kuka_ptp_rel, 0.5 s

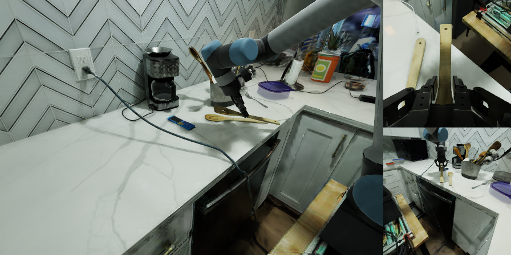R joints -185 -68 105 -106 -117 129, 489 -17 92, -35 -43 -83, -78 63 1, 24. Camera 76 604 456, 65 -54 -54, -62 -78 3

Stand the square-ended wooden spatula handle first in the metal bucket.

PTP_REL {A1 0.05, A2 0.02, A3 0.03, A4 -0.09, A5 0.00, A6 -0.09}
GRIP(0.1)
